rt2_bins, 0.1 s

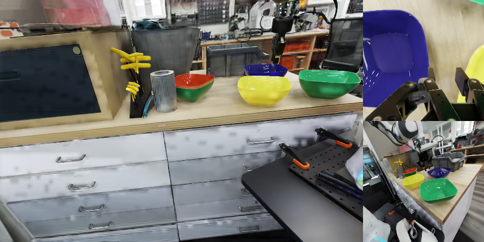R 482 -129 146, 10 -6 -99, -78 61 -11, 34. Camera -102 584 311, 82 -33 -47, -41 -91 -8

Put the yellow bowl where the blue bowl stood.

0 128 132 129 136 137 124 155
